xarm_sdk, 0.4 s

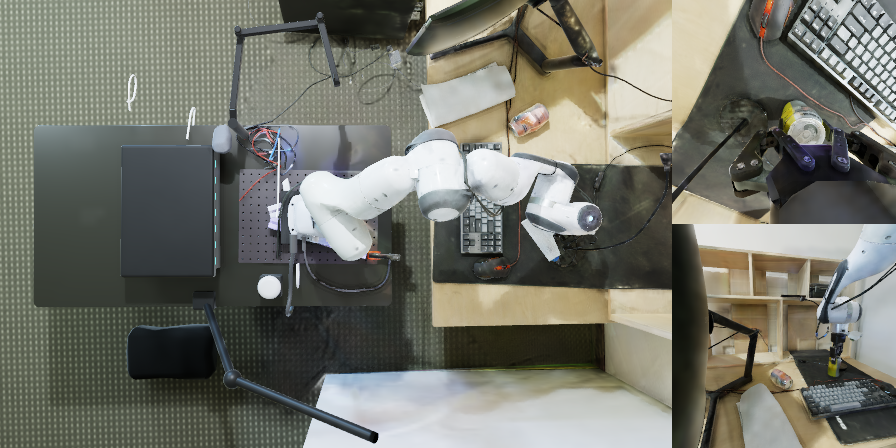R 642 -4 96, 0 0 -100, -58 82 0, 66. Camera 4 -25 1945, 0 0 -100, 100 1 0
arm.set_servo_cartesian([641.9, -4.2, 96.2, 179.9, -0.1, -144.6])
arm.set_gripper_position(639)

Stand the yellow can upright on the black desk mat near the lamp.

arm.set_servo_cartesian([640.8, -2.2, 95.7, 179.8, 0.1, -144.8])
arm.set_gripper_position(631)
